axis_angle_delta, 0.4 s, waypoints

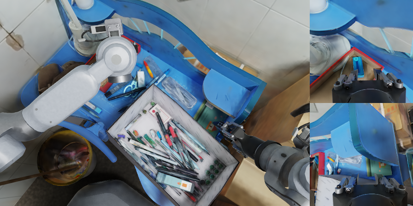R 513 -107 130, 24 55 -80, -12 -80 -59, 40. L 608 302 64, 48 36 -80, 65 -76 5, 39. Camera 289 -29 780, 27 17 -95, 56 -83 1

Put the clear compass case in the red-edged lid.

right position: 0.0 0.0 0.0; rotation: 0.32 0.64 -0.69 0.1; gripper: 4.0
left position: 0.4 -3.7 1.1; rotation: 0.30 0.10 -0.95 25.5; gripper: 3.9
